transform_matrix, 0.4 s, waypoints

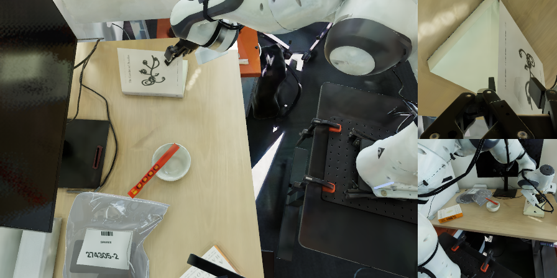R 735 -204 140, 52 16 -84, 45 79 42, 47. Camera 451 376 950, 10 -37 -93, -97 -25 0
matrix: -0.730 0.446 0.518 0.735 0.594 0.789 0.157 -0.204 -0.339 0.422 -0.841 0.140; gripper: 0.047

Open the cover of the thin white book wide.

matrix: -0.903 0.208 0.375 0.713 0.276 0.951 0.139 -0.164 -0.328 0.229 -0.916 0.161; gripper: 0.042
